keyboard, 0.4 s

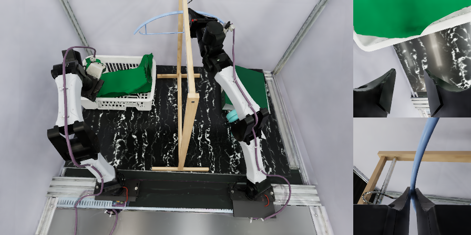R 61 431 719, -13 -18 98, -13 98 16, 7. L -384 694 503, -9 91 42, 91 25 -34, 47. Camera 918, 1 87 50, 100 -2 0

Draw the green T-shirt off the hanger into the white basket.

R> d1 r2 s4 z27 L> d12 r3 w1 i1 q16 l5 x1
